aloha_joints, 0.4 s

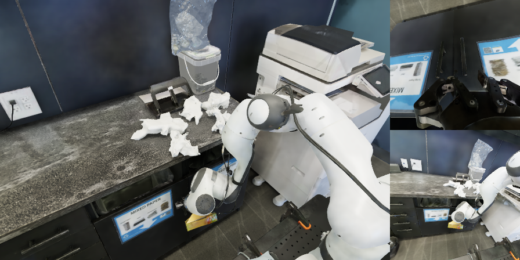R joints -10 68 25 -107 -140 137 142, 569 161 -255, 60 -12 -79, 20 98 0, 49. Camera -33 499 737, 66 -42 -62, -53 -85 1
[-0.171, 1.195, 0.442, -1.861, -2.451, 2.393, 2.474, 0.56]

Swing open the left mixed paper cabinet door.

[-0.181, 1.387, 0.414, -1.556, -2.319, 2.588, 2.240, 0.56]
